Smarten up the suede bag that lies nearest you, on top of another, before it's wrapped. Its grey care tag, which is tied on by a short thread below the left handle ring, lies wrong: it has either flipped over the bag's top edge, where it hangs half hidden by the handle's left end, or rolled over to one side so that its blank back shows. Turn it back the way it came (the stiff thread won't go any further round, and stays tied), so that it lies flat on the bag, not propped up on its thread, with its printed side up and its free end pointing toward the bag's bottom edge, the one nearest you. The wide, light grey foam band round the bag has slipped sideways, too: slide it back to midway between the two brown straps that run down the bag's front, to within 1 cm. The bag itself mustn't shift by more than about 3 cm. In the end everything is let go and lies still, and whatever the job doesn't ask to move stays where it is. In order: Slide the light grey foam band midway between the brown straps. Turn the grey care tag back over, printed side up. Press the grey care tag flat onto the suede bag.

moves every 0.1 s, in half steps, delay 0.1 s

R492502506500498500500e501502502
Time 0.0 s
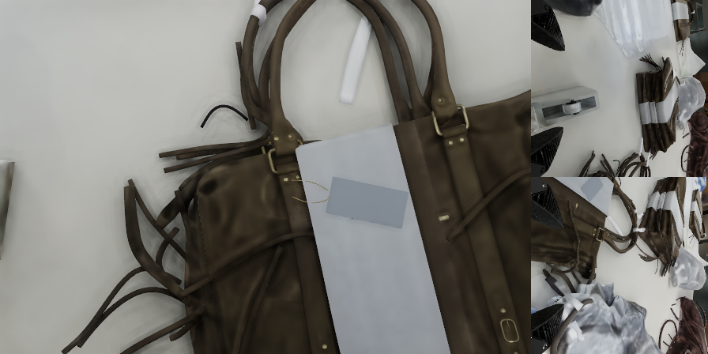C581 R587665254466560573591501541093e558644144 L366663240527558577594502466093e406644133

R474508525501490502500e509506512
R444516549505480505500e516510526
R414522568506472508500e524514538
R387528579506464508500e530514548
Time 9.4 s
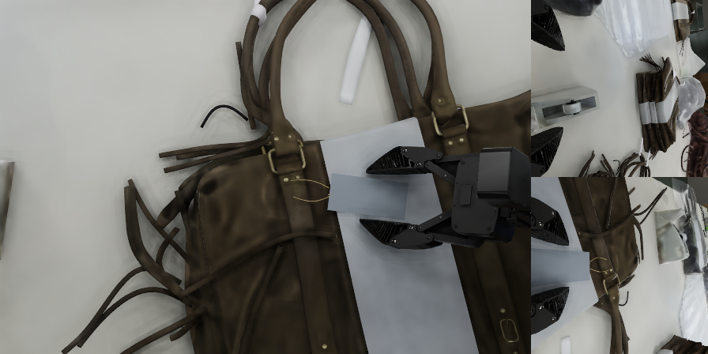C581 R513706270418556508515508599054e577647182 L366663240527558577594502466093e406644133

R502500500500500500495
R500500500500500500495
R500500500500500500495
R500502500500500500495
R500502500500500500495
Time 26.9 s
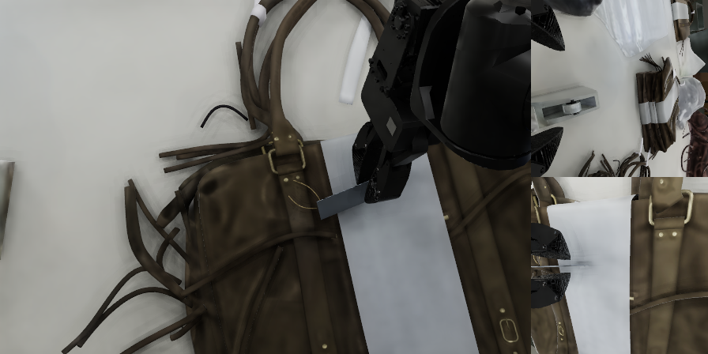C581 R513702270478584450534459416015e572599248 L366663240527558577594502466093e406644133

R500500502500500500495
R500500500500500500495
R500500500500500500495
R500500500500500500495
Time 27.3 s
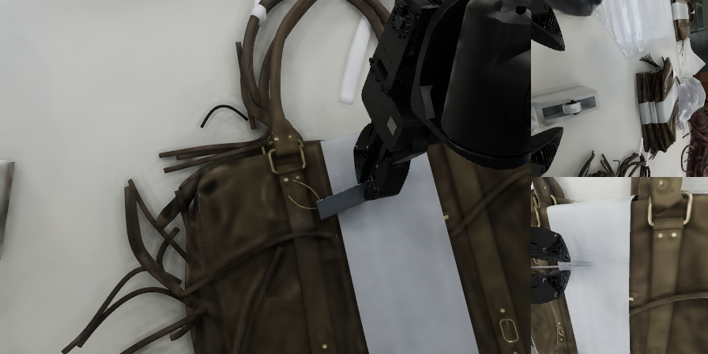C581 R513702271478584450534459416007e572599248 L366663240527558577594502466093e406644133

R500500500500500500495
R500500500500500500495
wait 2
R500500500500500500509
hold
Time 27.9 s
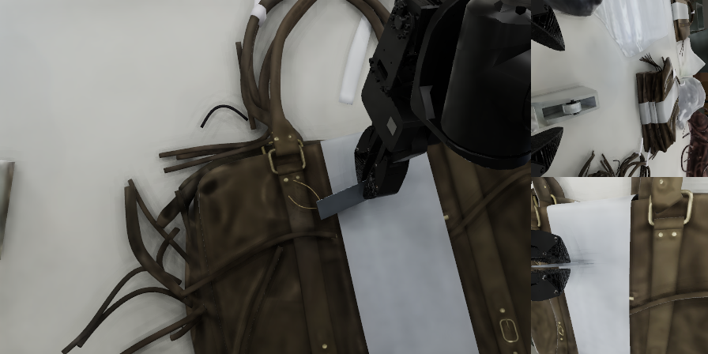C581 R513702270478584450534458416005e572599248 L366663240527558577594502466093e406644133

hold
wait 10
R498490500499506498500
R494478499499514496500
R490472500505518497500
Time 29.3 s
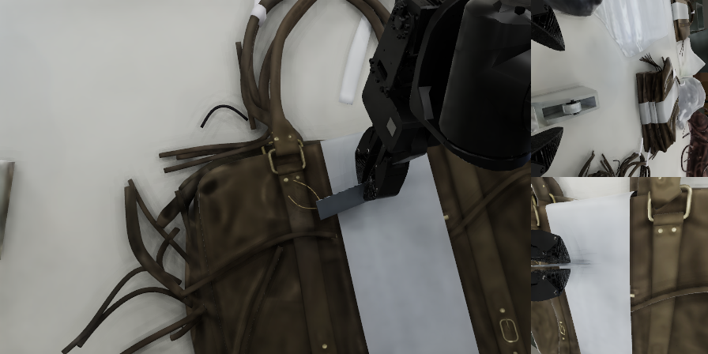C581 R513701270477583450531457415005e573599248 L366663240527558577594502466093e406644133

R488472499511520498500
R490480500508512500500
R494488501
R497496503
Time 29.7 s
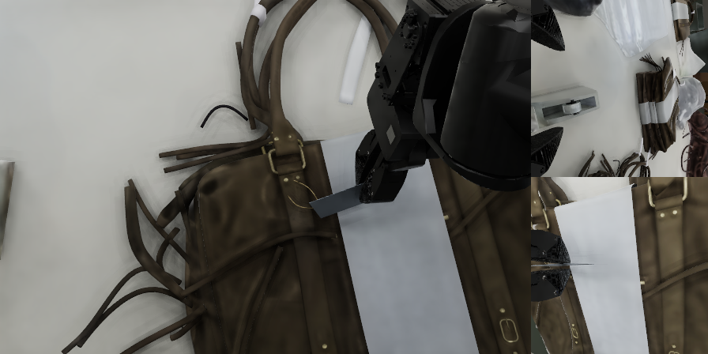C581 R512697269474586456521460411006e577596246 L366663240527558577594502466093e406644133

hold
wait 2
R496492501506506501500
R494488499510510502500
R489482493519514508500
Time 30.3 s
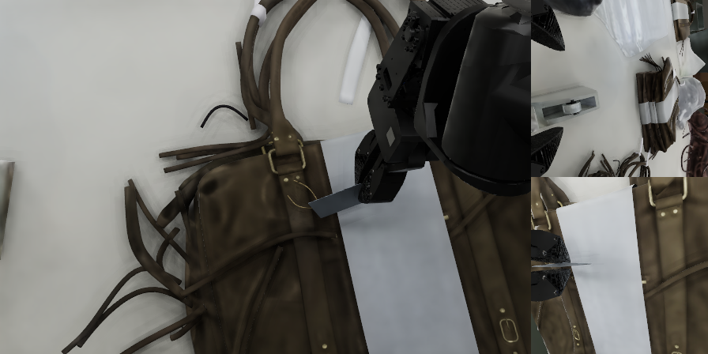C581 R512696269472587460517464408006e580595243 L366663240527558577594502466093e406644133

R484480490524516512500
R485478486525514514500
R481480485527512517500
R481484483530508513500
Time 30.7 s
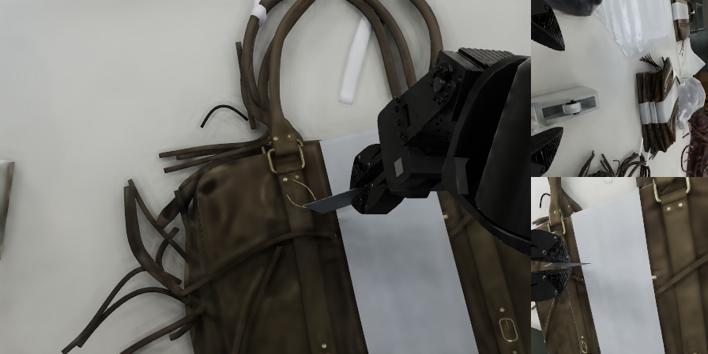C581 R509693268462590478509480402006e589593237 L366663240527558577594502466093e406644133

R480486479531506507500
R477488474531504501500
R478490472532502495500
R476494472531502491500
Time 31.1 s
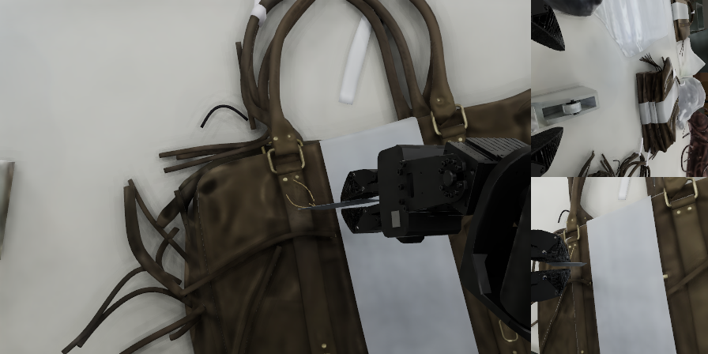C581 R506691265460592505504507400006e595593230 L366663240527558577594502466093e406644133

R474498471531502491500
R474500471529500490500
R475500474525500489500
R480500481516500493500
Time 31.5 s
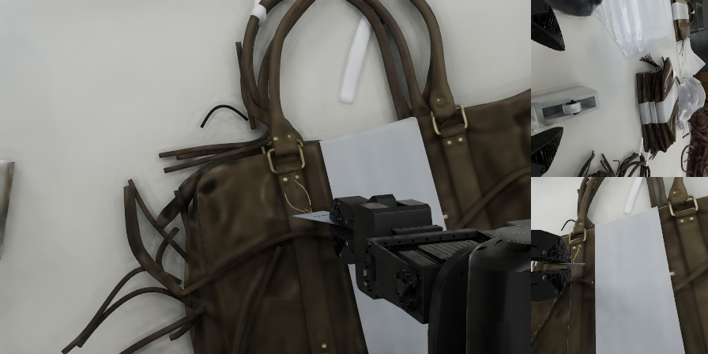C581 R503691262468592524502526403005e593597232 L366663240527558577594502466093e406644133

R479502483514500493500
R485504484517500488500
R479506483515498487500
R479506483513500489500
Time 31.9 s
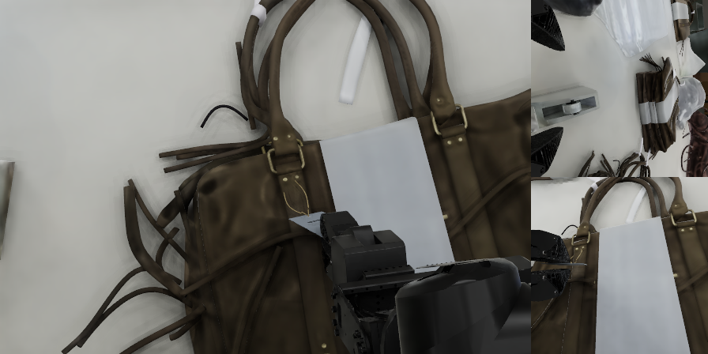C581 R501691259477590537505539408005e583605238 L366663240527558577594502466093e406644133

R481506485511500490500e441528532
R482508488509500490500e445506534
R493506494511500488500
R493508494509500488500
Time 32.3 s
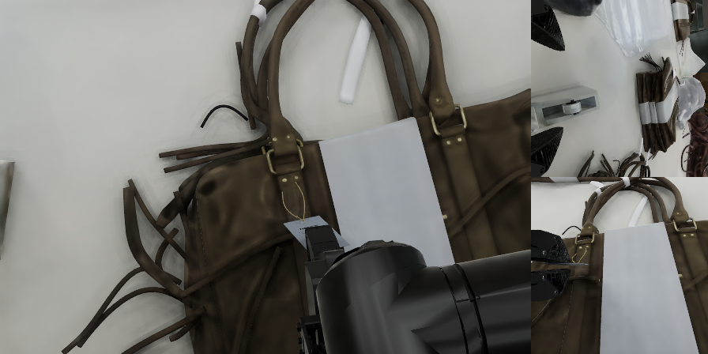C581 R498692257483588545508547412005e572610244 L366663240527558577594502466093e406644133

R493510494509500490500e454484530
R495508495508498492500e457472533
R500504498509498490500
R499506498507500489500
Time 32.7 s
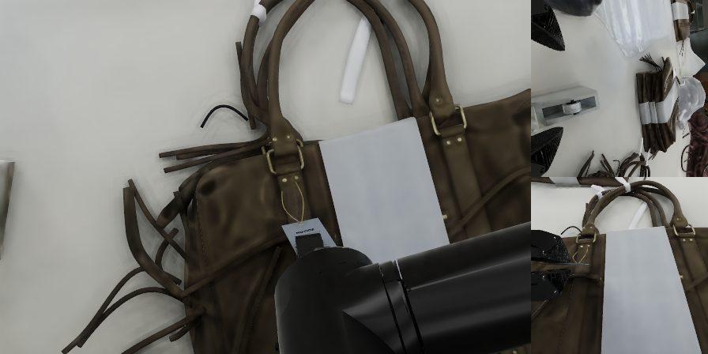C581 R496693256489586550511551415005e563608249 L366663240527558577594502466093e406644133

R497508497506500491500
R498504500505500495500e468470521
R498504500505500495500e464464522
R500502502506498491500
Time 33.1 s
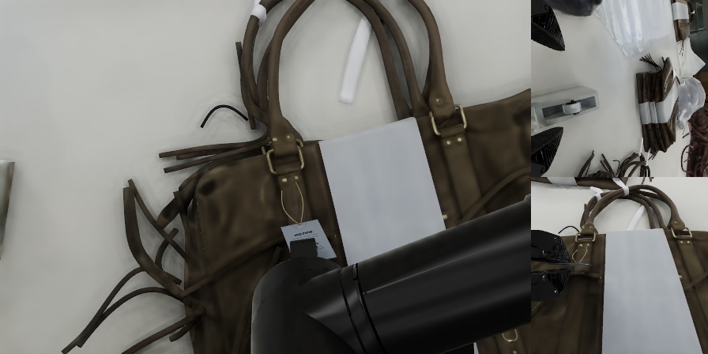C581 R495693255493585553512553416005e556606252 L366663240527558577594502466093e406644133

R498506500507500489500
R496506499509500490500
R496506499509500490500e448484513
R497506497506500491500e448478513
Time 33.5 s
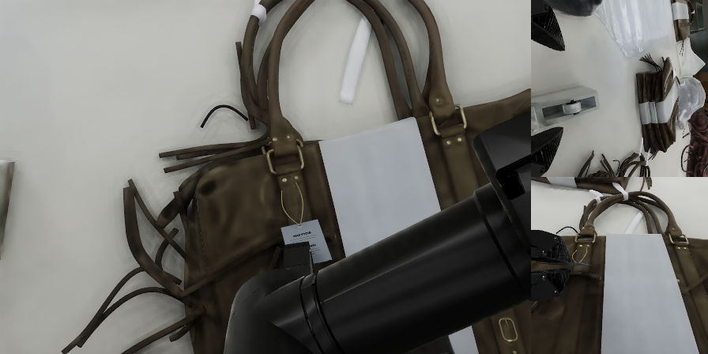C581 R495694255498583556515556419005e549604254 L366663240527558577594502466093e406644133

R500502502506498493500
hold
hold
hold
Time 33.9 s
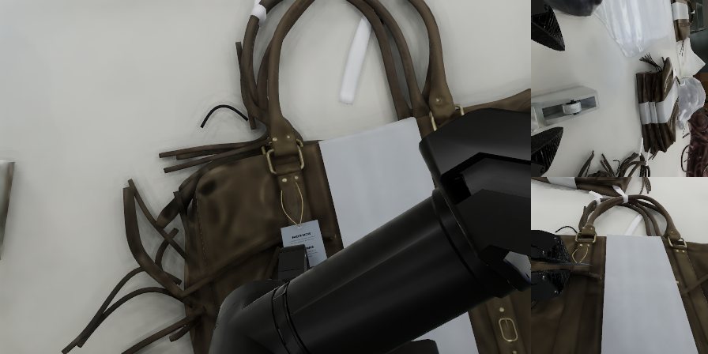C581 R494695254501581558518557420005e543602256 L366663240527558577594502466093e406644133

hold
R501500502500502500540
R500500502500500500540
R500502498500500500540
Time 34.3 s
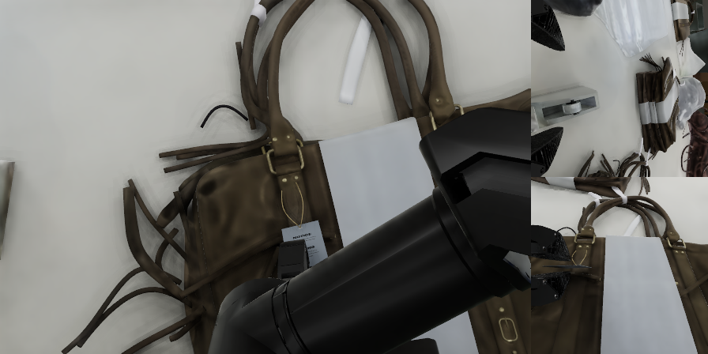C581 R494695255501581559518558420023e543602256 L366663240527558577594502466093e406644133

R501502496500500500540
R501502496500500500540
R501502496498500500538
R500500498498500500525
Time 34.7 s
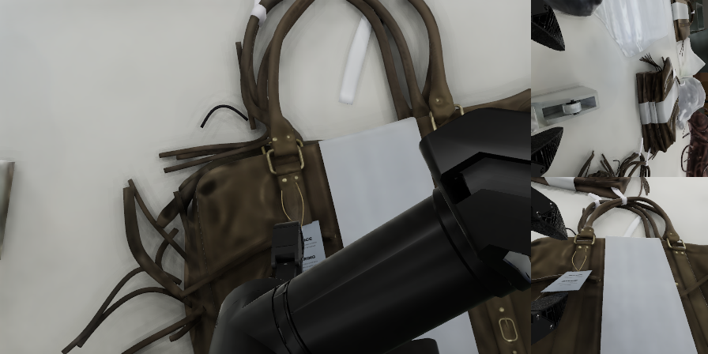C581 R495695255501581559518558420080e543602256 L366663240527558577594502466093e406644133

R500500498500500500512
hold
hold
hold
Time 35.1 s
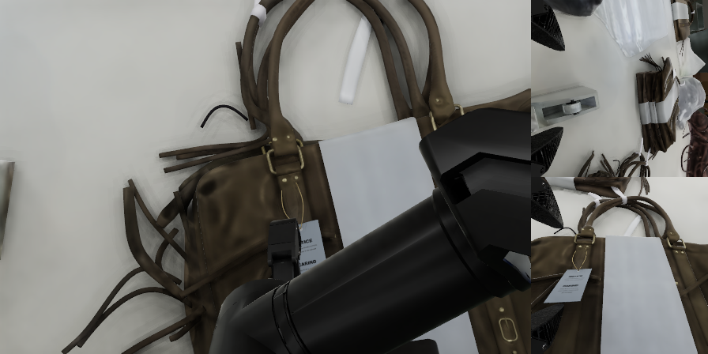C581 R495695255501581559518558420093e543602256 L366663240527558577594502466093e406644133

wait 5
R501500496496500499500
R500500492490500498500
R503496488484500496500
R505488489480500497500
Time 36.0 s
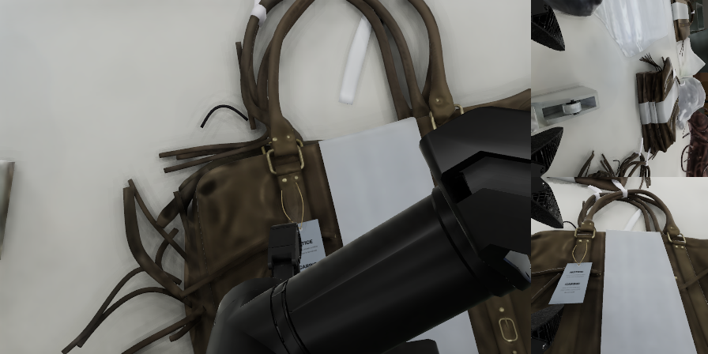C581 R495695252502585553519552416093e543600256 L366663240527558577594502466093e406644133

R508478494484500498500
R506470499490500500500e511464507
R504476501492500498500e505470505
R501486504
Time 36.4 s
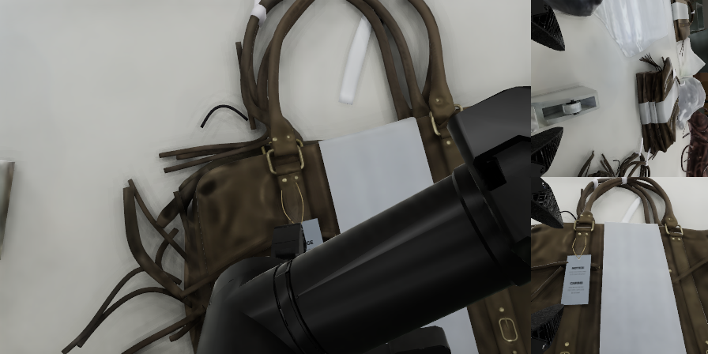C581 R497691251504590544520543412093e545596257 L366663240527558577594502466093e406644133

R501494504
hold
hold
hold
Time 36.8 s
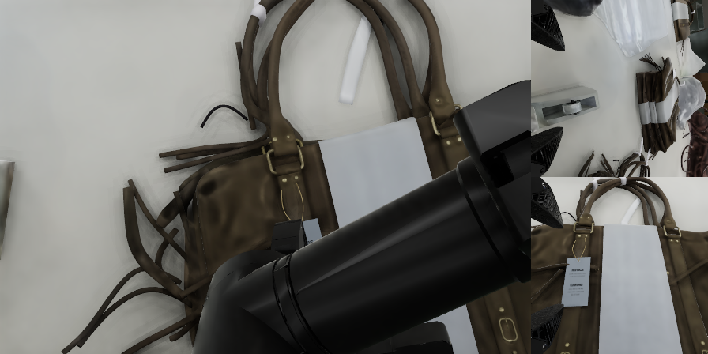C581 R497690251504590544520543412093e546594257 L366663240527558577594502466093e406644133

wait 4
R506492501
R513482505
R517476508
R519476508
R519478508
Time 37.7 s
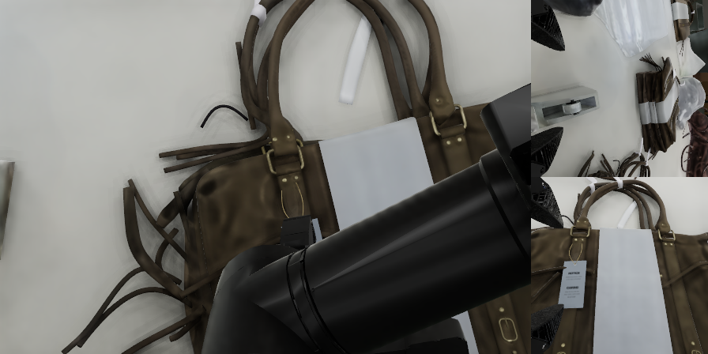C581 R499687252504590544520542412093e549592257 L366663240527558577594502466093e406644133

R513482507
R513482507
R515478508e515466499
R517476508e517462498
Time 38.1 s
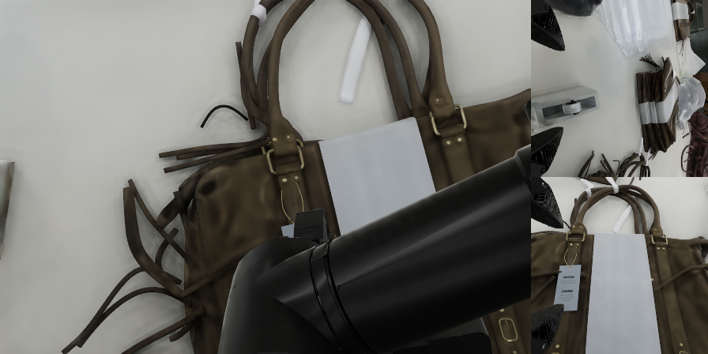C581 R503683253504590543520542411093e553588256 L366663240527558577594502466093e406644133

R518476510
R521478509
R515482508
R505490505
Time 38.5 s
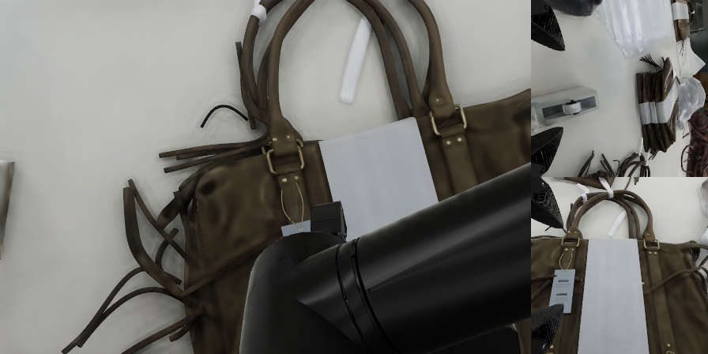C581 R507678255504590544520543412093e556583256 L366663240527558577594502466093e406644133

Re498486500
Re496488501
hold
hold
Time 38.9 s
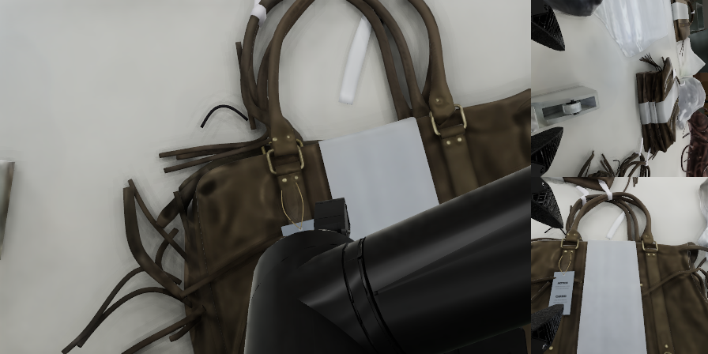C581 R507678255504590544519543412093e557581256 L366663240527558577594502466093e406644133

hold
hold
hold
hold
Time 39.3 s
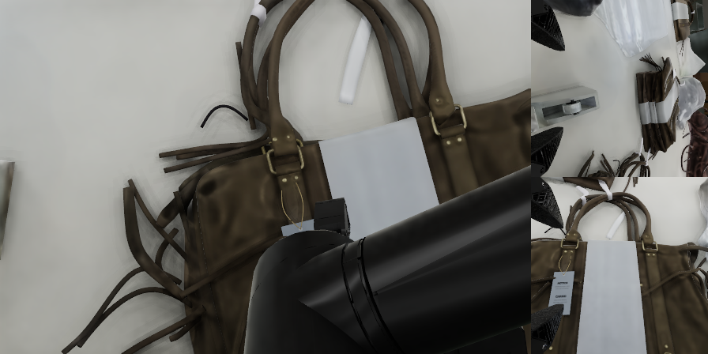C581 R507678255504590544520543412093e557581256 L366663240527558577594502466093e406644133

hold
hold
hold
hold
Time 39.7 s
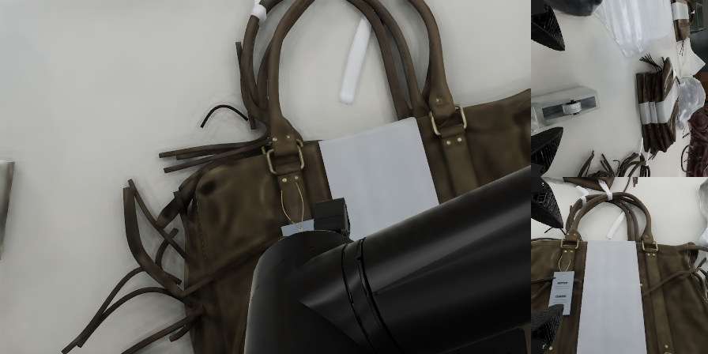C581 R507678255504590544520543412093e557581256 L366663240527558577594502466093e406644133

hold
hold
hold
hold
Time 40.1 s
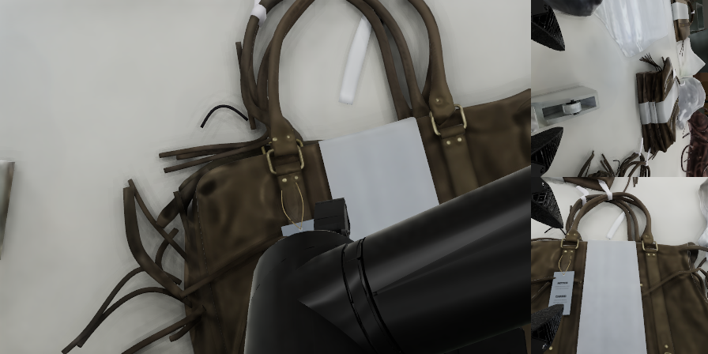C581 R507678255504590544520543412093e557581256 L366663240527558577594502466093e406644133

done
